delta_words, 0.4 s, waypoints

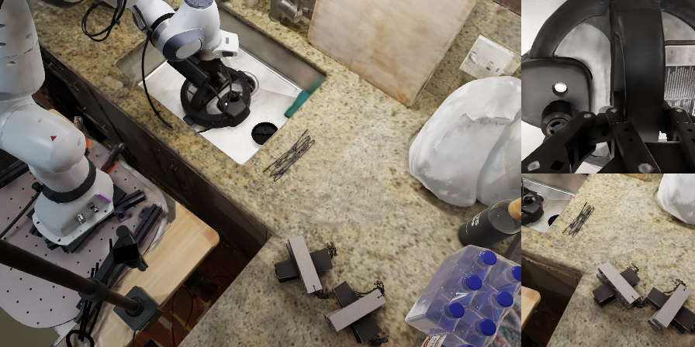R -150 1076 781, 0 100 -1, -73 1 68, 28. Camera 1157, 0 91 41, 100 0 0

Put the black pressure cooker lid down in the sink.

R left 1 down 3 near 1 tipaway 1 close 28
